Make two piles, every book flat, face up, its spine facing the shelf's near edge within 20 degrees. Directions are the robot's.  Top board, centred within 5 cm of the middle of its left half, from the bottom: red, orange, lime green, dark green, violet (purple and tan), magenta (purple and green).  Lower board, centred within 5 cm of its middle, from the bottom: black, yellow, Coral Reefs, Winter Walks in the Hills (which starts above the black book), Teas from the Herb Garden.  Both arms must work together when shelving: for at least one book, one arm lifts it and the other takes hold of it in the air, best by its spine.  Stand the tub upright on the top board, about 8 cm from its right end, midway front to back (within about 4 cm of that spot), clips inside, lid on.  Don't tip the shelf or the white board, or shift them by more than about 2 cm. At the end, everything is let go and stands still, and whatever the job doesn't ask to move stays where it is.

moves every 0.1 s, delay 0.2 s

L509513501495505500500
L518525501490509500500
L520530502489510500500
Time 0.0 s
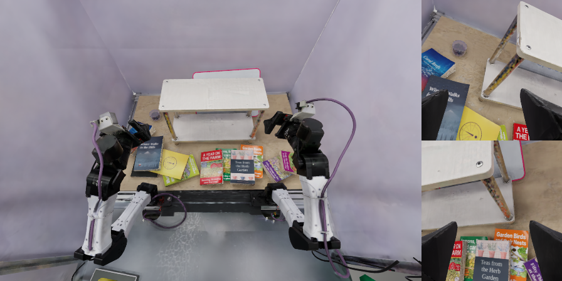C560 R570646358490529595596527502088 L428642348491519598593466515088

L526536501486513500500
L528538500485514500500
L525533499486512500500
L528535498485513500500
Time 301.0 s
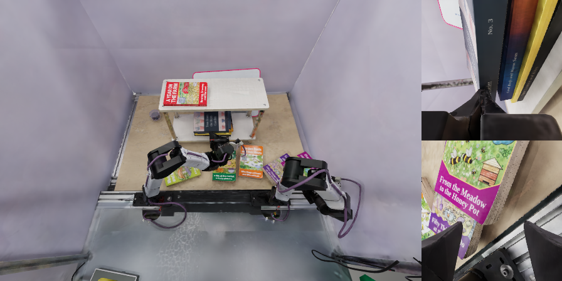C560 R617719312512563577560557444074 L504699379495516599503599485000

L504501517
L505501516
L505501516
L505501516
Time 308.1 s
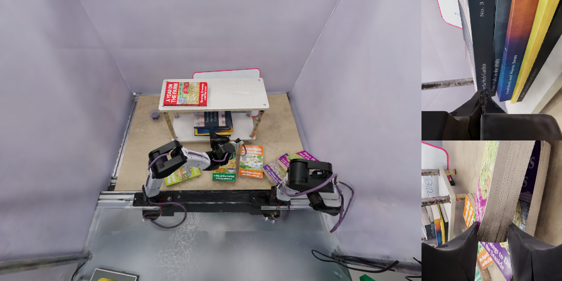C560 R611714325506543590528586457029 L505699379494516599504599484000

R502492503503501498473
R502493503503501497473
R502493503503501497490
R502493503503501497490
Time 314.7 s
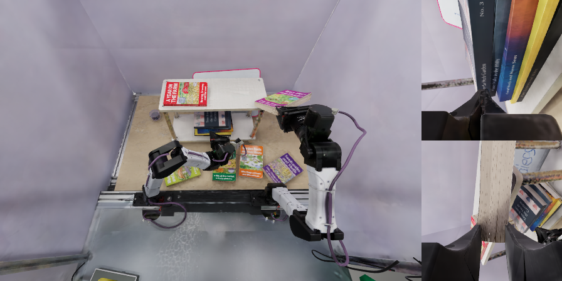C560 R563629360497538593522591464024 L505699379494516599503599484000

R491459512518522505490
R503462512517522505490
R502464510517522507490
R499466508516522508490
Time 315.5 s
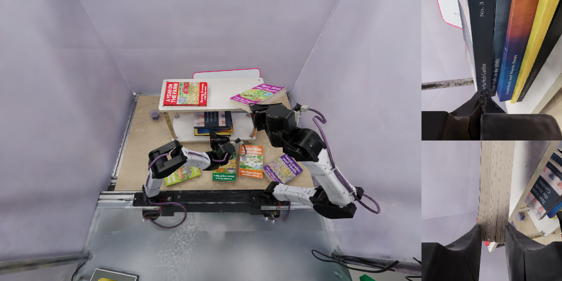C560 R538625360494531595522593471024 L505699379494516599503599484000

R490481501514520508490
R494481502513518508490
R505494508512519507490
R515505512512519506490
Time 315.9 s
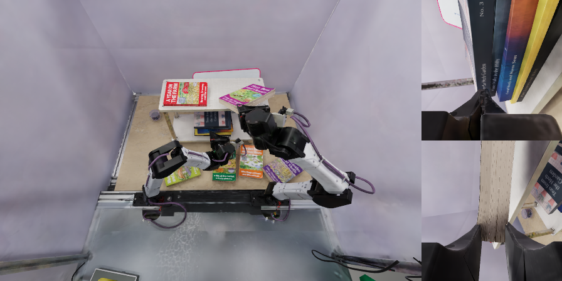C560 R527627359495529596519594473024 L505699379494516599503599484000

R520510513511519504490
R519513512510517503490
R520506512510516504490
R520508511509515503490
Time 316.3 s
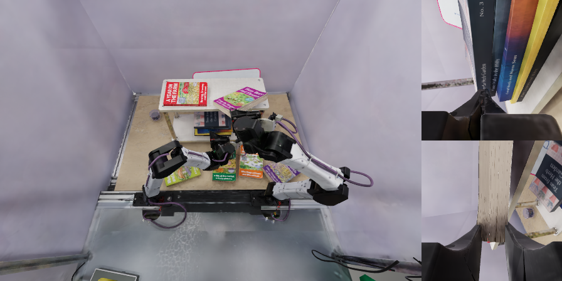C560 R524633360497526596515595474023 L505699379494516599503599484000

R521507511508515501490
R520507510507514500490
R520507509506514499490
R521507508506513497490
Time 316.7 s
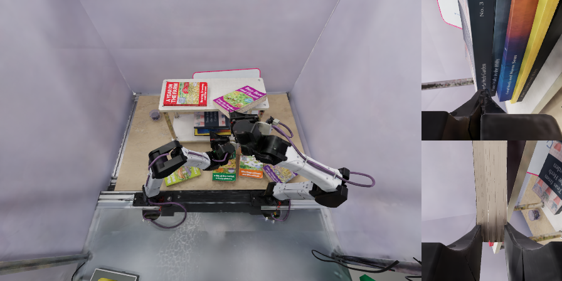C560 R524637362498523597510597477022 L505699379494516599503599484000

R521509508505513496490
R520511508504512495490
R520513507503512495490
R519514507503512494490
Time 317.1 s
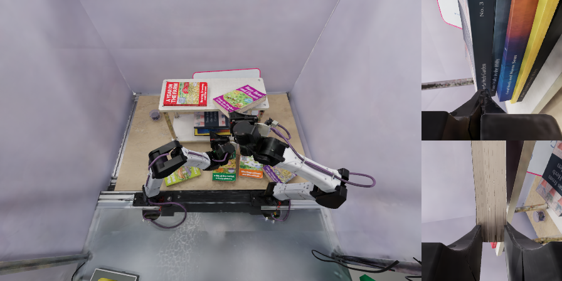C560 R524638363498521598507598479022 L505699379494516599503599484000

R519513506502512494490
R519513505502512493490
R519512505501511493490
R520512505501511493490
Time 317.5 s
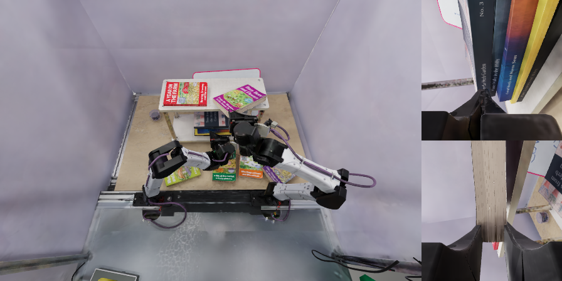C560 R524638364499520598505598481022 L505699379494516599503599484000

R520512505501511492490
R519512504501511492490
R519511504501511493490
R519509504500511493490
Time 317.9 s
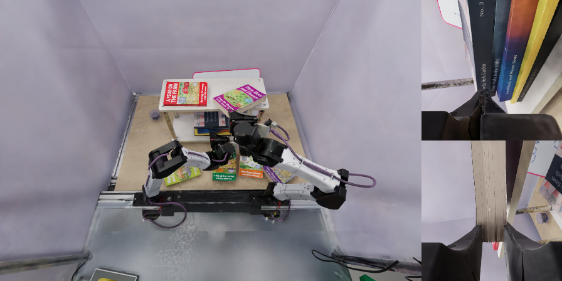C560 R524638364499519598505598481022 L505699379494516599503599484000

R518507503500510494490
R517506503500510494490
R516505503500509495490
R512502502501507497490
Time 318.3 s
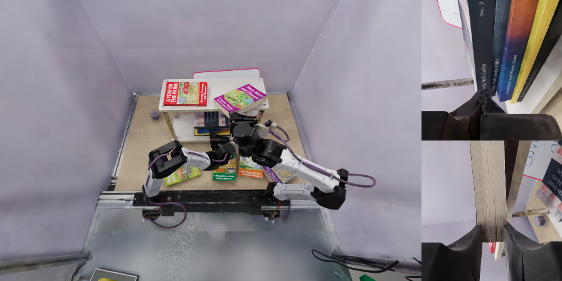C560 R525640364502519598507598481022 L505699379494516599503599484000

R508501502501505498490
R504500501501503498490
hold
hold
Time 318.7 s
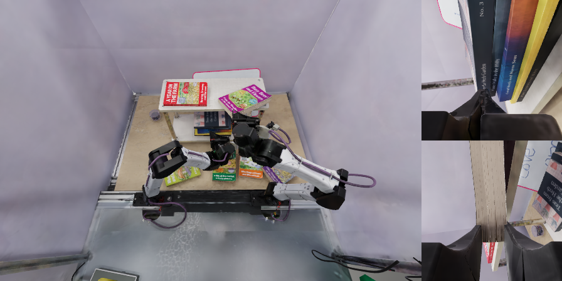C560 R529641365509519598508598481023 L505699379494516599503599484000

R497500500
R497500499
R497500499
R497500499
R497500499
R497500499
R497500499
R497500499
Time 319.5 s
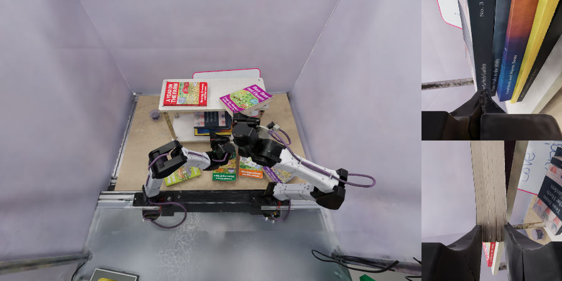C560 R529641365511518598508598481023 L505699379494516599503599484000

R497500499
R498500499
hold
L487493498499500498500
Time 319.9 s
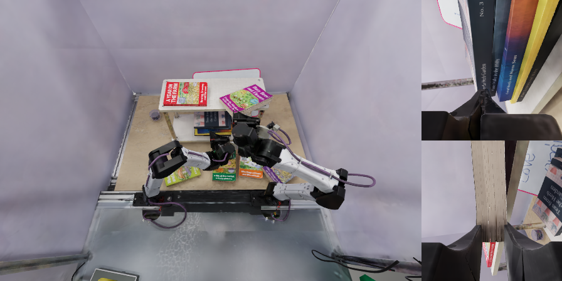C560 R529641365511518598509598481023 L505699379494516599503599484000

R499500498 L475485496498499497500
R499500497 L463478493497498495500
R499500497 L470472495499498493500
R499500497 L468469496499498492500
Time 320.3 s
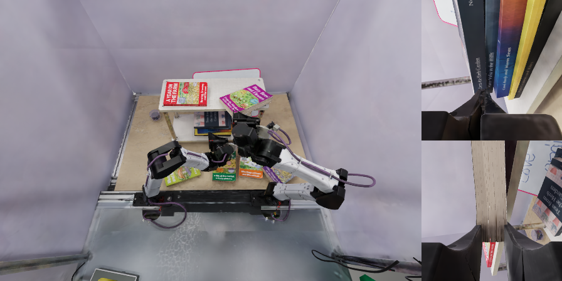C560 R529641365511518598509598481023 L500700377493518598501598482000

R499500496 L465475495498498493500
R499500495 L458480493496498496500
R499500495 L467482495497498496500
R499502496499498501506 L467480495497498495500
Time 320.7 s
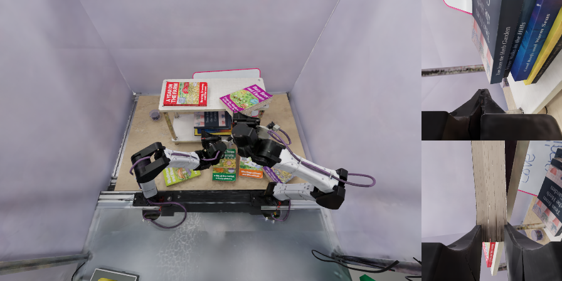C560 R529641365512517598509598481023 L492692376493519598509598482000

R499503497 L466483493497499495500
R499504497 L458483491496498496500
R499504497 L465485493497498497500
R499506497499498501514 L466483493497498496500
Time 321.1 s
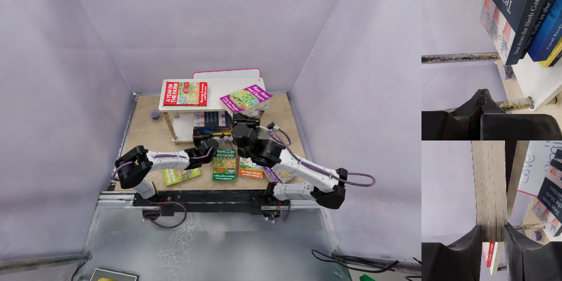C560 R529641365512517598510598482023 L480686374491521597514597480000

R499507497499498501512 L465487492496499497500
R498506497500498502509 L458487490495499497500
R497495498502499508500 L465488492496499497500
R497491499503499510517 L465487492497499496500
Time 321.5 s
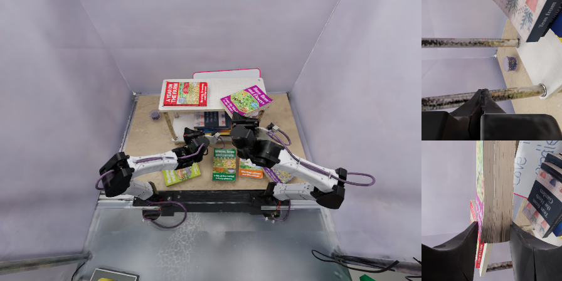C560 R530646364513519597518596478035 L470680372490523597519596479000

R497491499503499511517 L465490492496499497500
R498492499503499511513 L459490492495498497500
R498491499503499511500 L467490493496499497500
R502488491505499513500 L467489493496499497500
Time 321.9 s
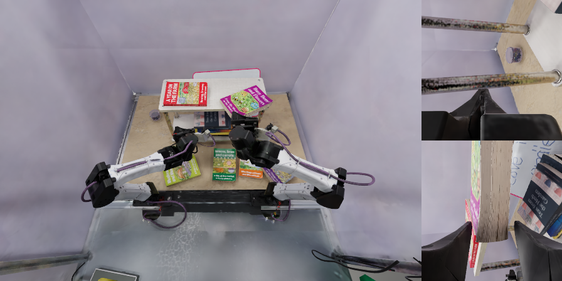C560 R530647364513520597520596478051 L459674370488525596524595478000

R506485483507499514500 L467490493495500497500
R510483476508500515500 L461487493495499497500
R511481482508501515500 L469487494497499496500
R511480486511503517500 L470483494498500495500
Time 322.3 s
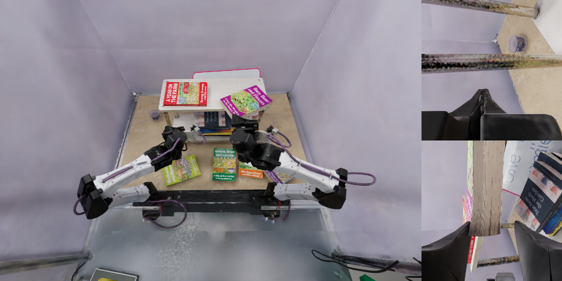C560 R530647359510518598520596480051 L448671369486528595528593476000

R511483489513503517500 L471481495497500495500
R508480487516502519500 L463476495497499494500
R506474491514501520500 L472476495499500495500
R507472493513501518500 L473477494499501496500
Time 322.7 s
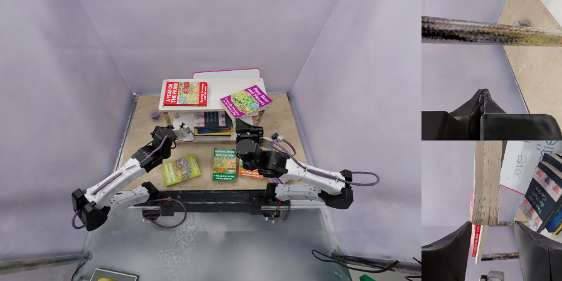C560 R533647355509511599518598487051 L439668368484531594532591475000

R507474494511500515500 L473479493498502496500
R506481492510498511500 L466476493498501496500
R504482493508497511500 L473477494499501496500
R504486496505496508500 L477476492500503496500
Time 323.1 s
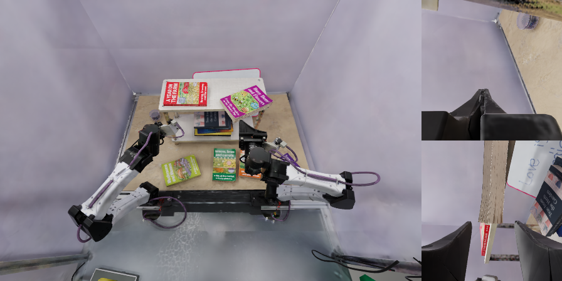C560 R536646352510501599514599497051 L425663366479534592539589475000

R504492498502495503500 L478476491500504496500
R502502498500493498500 L470473490500502495500
R499504499500493498500 L477477491501502496500
R497508499498492496500 L482476491501504496500
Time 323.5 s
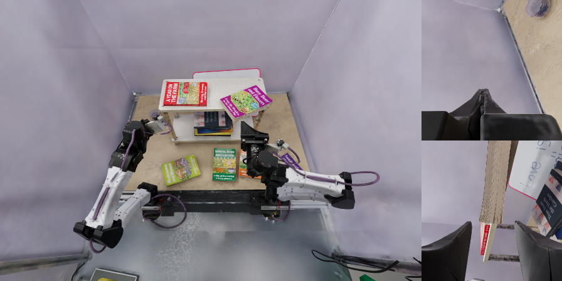C560 R538645351510500600518598499051 L414657363476535590544587478000

R495512500497491495500 L483477490500505496500
R495515499496490493500 L474472488501502496500
R495508499497491498500 L481475491502502497500
R497511498495490496506 L498485498501507498500
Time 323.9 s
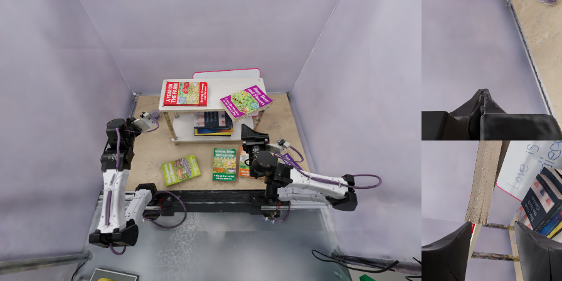C560 R539650351507502600532594496051 L403652359472537589549585481000

R498515497493489494506 L511493503500510499500
R501518496491489491506 L512493503501508499500
R502519495489489489500 L508490501502505500500
R502520494488489489500 L506488500502504501500
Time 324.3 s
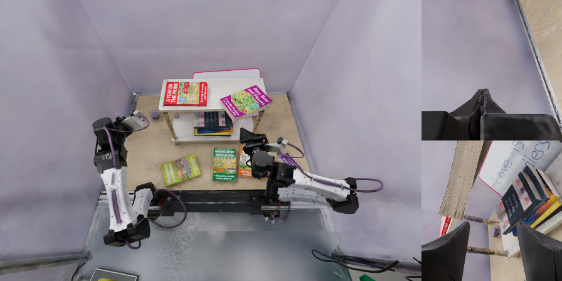C560 R540657351503507600547588492057 L401651359474538589551584479000

R503520492486489489500 L504489500502503501500
R504521491486489489500 L502492500
R504521490485490489500 L501498500
R504521489485490488505
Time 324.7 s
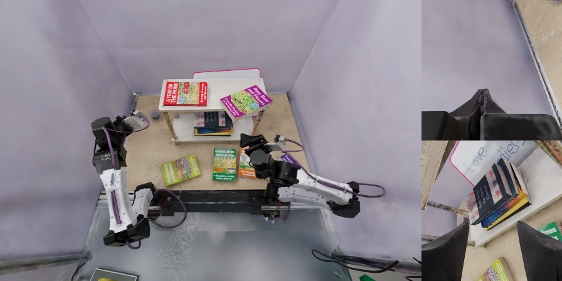C560 R544667350499521598568572485058 L402648359478536590550584478000

R504521488485491488505
R504520488484491488505
R504521488484492487500
R504521488484493487500
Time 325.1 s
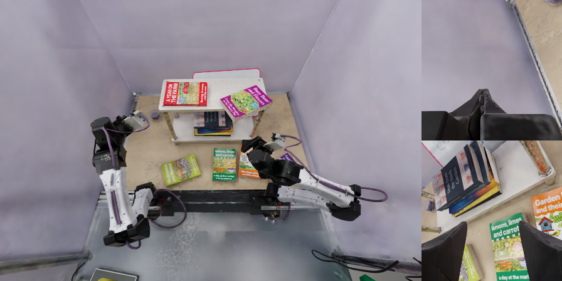C560 R548675347499533594582555481063 L403648359478537591549584478000

R504520487484493487500
R505520487484494488500
R506519487484494488500
R505518487484495489505
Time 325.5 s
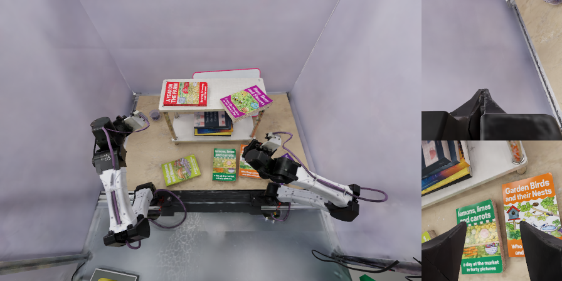C560 R553685343504550587594527480064 L403648359478537590549584478000

R505518487484495489505
R504517488485495489505
R505518488485496489500
R506518487485496489500
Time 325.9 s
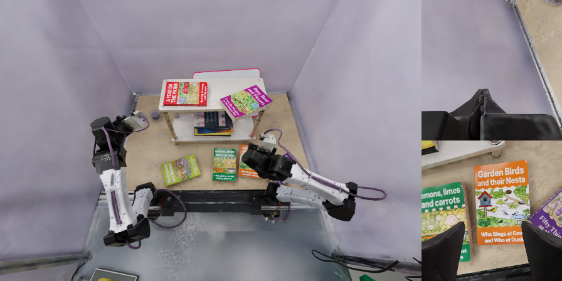C560 R557692339511560579598504483069 L402648359478537590549584478000

R506519487485497488500
R507520487485497487500
R508522486485498487500
R510524485484498487500
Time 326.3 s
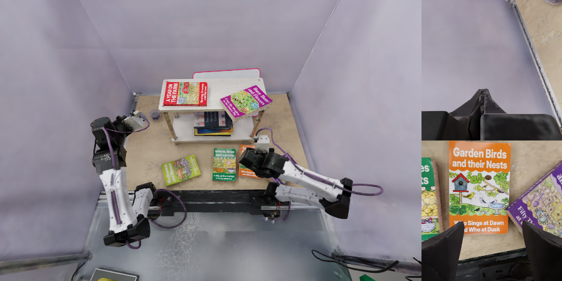C560 R562698336521568570598481490070 L402648359478537590549584478000

R512525484484499486500
R513525484484499486500
R513524484485499486500
R513524483485499486500
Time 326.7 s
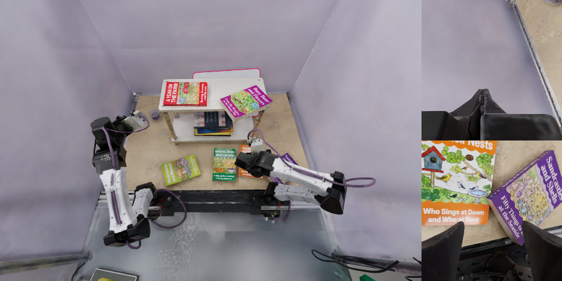C560 R566704332533573560591458501070 L402648359478537590549584478000

R513524483485500486500
R512523483486500487500
R511521484488501489500
R508518486490501492500
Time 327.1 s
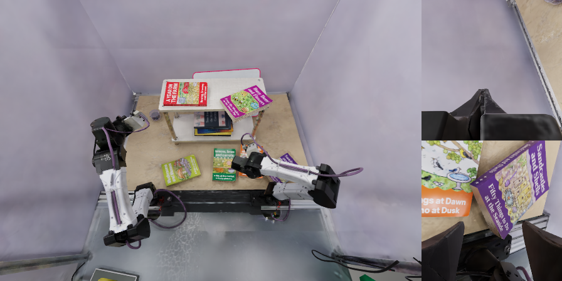C560 R572711328547572550579439513070 L402648359478537590549584478000

R503513490494502498500
R501511491495503500500
R501511491496503501500
R501512491496503500500
